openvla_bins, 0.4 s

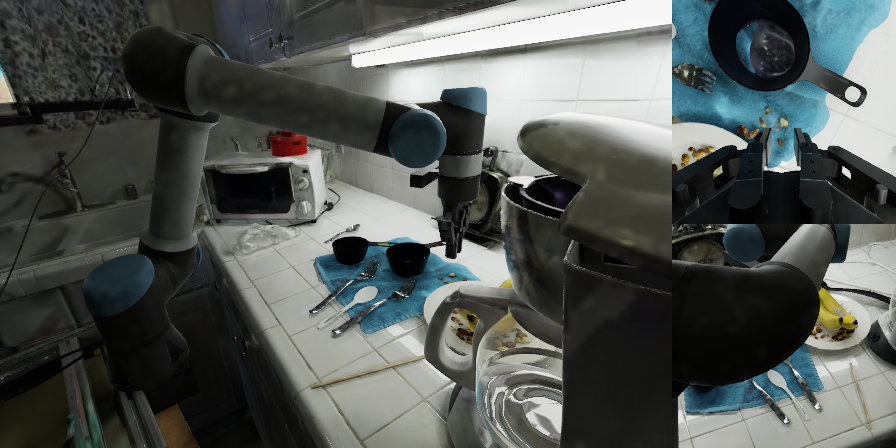R 242 46 683, 7 92 39, 60 -35 72, 23. Camera 402, -8 -92 -39

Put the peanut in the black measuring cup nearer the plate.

129 145 135 128 128 128 69
